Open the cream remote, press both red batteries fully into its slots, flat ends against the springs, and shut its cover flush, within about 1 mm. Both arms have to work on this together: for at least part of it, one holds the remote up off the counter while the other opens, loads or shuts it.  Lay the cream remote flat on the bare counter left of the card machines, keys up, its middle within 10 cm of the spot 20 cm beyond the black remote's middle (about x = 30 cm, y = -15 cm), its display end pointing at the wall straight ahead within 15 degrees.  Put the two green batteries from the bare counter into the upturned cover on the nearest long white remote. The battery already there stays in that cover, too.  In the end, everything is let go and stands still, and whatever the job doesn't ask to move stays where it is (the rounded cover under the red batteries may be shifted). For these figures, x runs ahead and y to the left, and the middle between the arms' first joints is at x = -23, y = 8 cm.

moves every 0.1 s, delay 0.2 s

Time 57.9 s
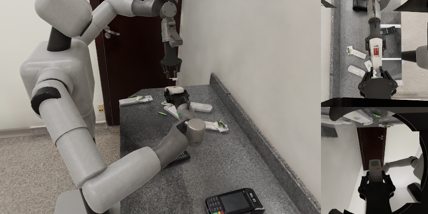C534 R512616450479497598402500479049e464618334 L512609460508591459402499479024e444552537

L501509491e502497495
L499503497
L500498500
L500498499
L500497499
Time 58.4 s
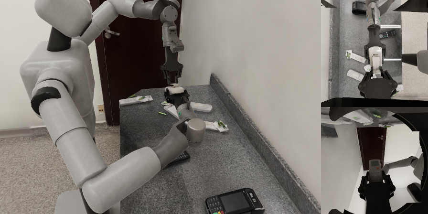C534 R512616450479497598402500479049e464618334 L512612453508591459402499479024e448551533

L500497499
hold
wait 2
L500503499
L500506498499501499500
L500507498
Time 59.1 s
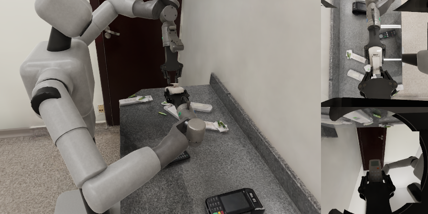C534 R512616450479497598402500479049e464618334 L513612453509591459402500479024e448551533

L500506498
L500505498
L499505498
L499504498
L499503499e499497498
